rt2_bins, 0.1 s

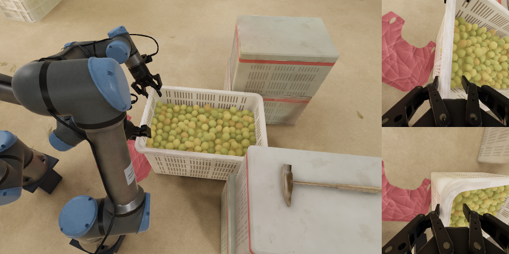R 547 -38 285, -1 -47 -88, 51 -76 40, 56. L 348 -143 286, 46 -12 -88, 52 -77 38, 56. Camera 42 -585 1073, 48 32 -82, 56 -83 0

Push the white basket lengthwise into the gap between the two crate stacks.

0 128 127 128 128 128 128 91 128 127 128 126 125 128 91
